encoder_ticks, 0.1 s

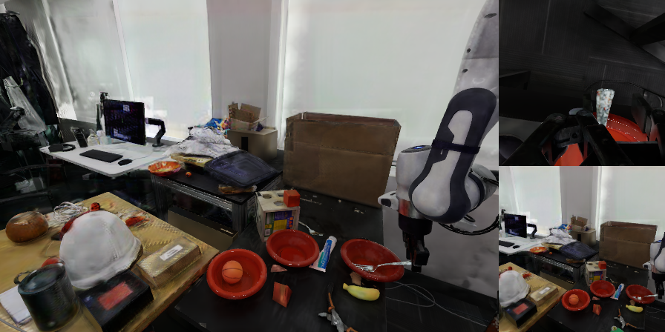R joints -6 42 -12 -137 0 171 -45, 371 -157 78, -21 -9 -97, -48 88 2, 44. Camera 325 528 564, 70 -62 -36, -66 -75 1
1984,2531,1917,484,2047,3989,1539,44

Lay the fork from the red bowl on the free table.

1998,2555,1904,509,2043,3982,1546,44
